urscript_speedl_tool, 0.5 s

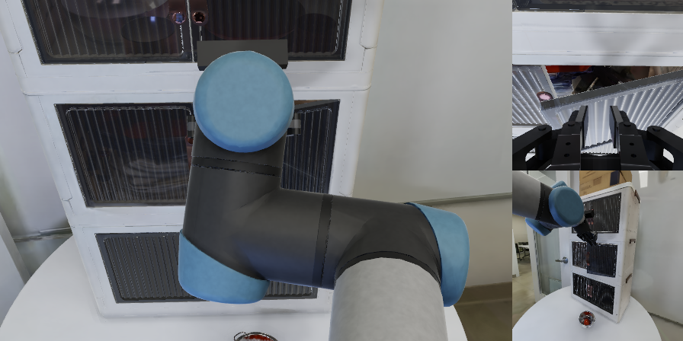R -18 429 547, -3 68 73, 100 0 3, 21. Camera 947, 0 67 74, 100 1 0

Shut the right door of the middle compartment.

speedl(in_tool([0.019, -0.007, 0.021, 0.02, 0.00, -0.02]), a=5)
rq_move(192)
